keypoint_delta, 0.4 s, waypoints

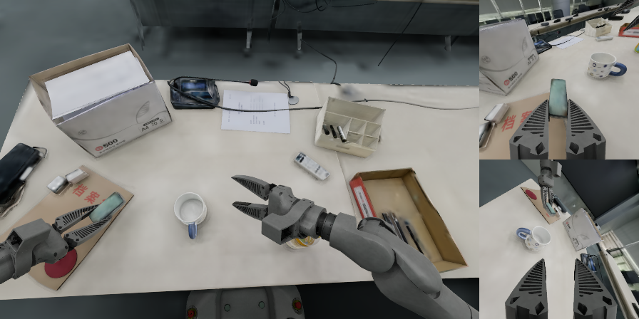R 21 579 167, -73 52 44, -5 -68 73, 74. L -396 675 115, 43 67 61, 76 10 -64, 46. Camera 760, 4 91 42, 100 -5 0

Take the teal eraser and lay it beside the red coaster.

R500500500500503497500497503 L468520496484500511503510483
